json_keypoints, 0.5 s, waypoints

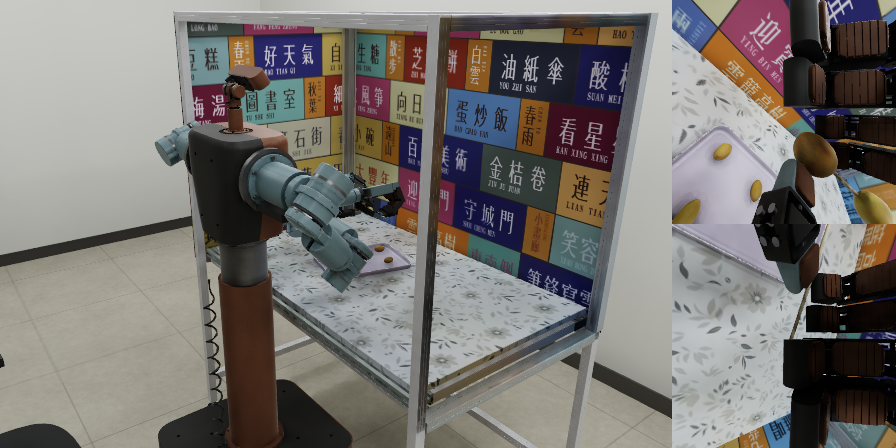R 467 -89 216, 10 -21 -97, -88 45 -19, 4, tips -66 -82 96, -68 -96 101, -43 -100 95, -14 -81 62, 5 -92 52. L 523 83 189, 65 -24 -72, 55 -50 67, 17, tips -68 83 98, -72 114 108, -46 117 104, -12 83 62, 8 92 53. Camera -723 -1440 851, 56 76 -34, 81 -59 0
{"right": {"points": [455.4, -63.9, 333.0, 477.9, -94.4, 218.5, 456.9, -83.8, 214.1], "thumb": [-65.9, -82.2, 96.4], "index": [-67.6, -95.7, 101.2], "middle": [-43.5, -100.4, 95.2], "ring": [-14.1, -81.5, 61.9], "little": [5.5, -91.7, 52.4]}, "left": {"points": [444.6, 111.2, 275.3, 533.4, 73.4, 201.4, 512.8, 92.2, 176.5], "thumb": [-68.4, 83.2, 98.0], "index": [-71.8, 114.2, 107.8], "middle": [-46.4, 117.3, 103.7], "ring": [-12.1, 82.8, 61.9], "little": [8.3, 91.6, 52.8]}}

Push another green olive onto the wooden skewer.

{"right": {"points": [455.3, -64.3, 333.0, 476.6, -93.3, 218.1, 457.9, -83.9, 214.2], "thumb": [-67.1, -82.0, 97.1], "index": [-67.8, -96.3, 101.7], "middle": [-43.5, -100.6, 95.4], "ring": [-14.1, -81.4, 61.7], "little": [5.5, -91.9, 52.8]}, "left": {"points": [442.7, 106.3, 276.1, 529.8, 69.2, 200.7, 512.2, 85.4, 179.2], "thumb": [-68.6, 82.7, 98.6], "index": [-71.9, 114.6, 108.0], "middle": [-46.5, 117.6, 103.8], "ring": [-12.1, 82.3, 61.0], "little": [8.3, 91.7, 52.9]}}
